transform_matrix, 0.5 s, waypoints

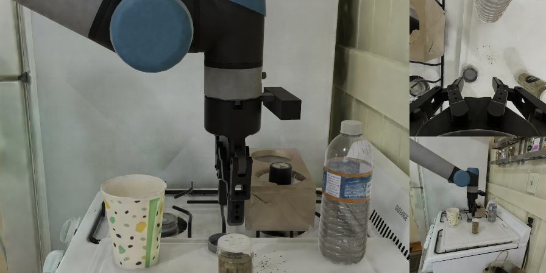R 531 60 146, 0 1 -100, -9 -100 -1, 58. Camera 347 -569 429, 22 94 -27, 97 -23 0
matrix: 0.996 -0.090 -0.005 0.531 -0.090 -0.996 0.007 0.060 -0.006 -0.007 -1.000 0.146; gripper: 0.058

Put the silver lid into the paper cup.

matrix: 0.897 0.432 0.094 0.532 0.390 -0.874 0.290 0.061 0.208 -0.223 -0.952 0.136
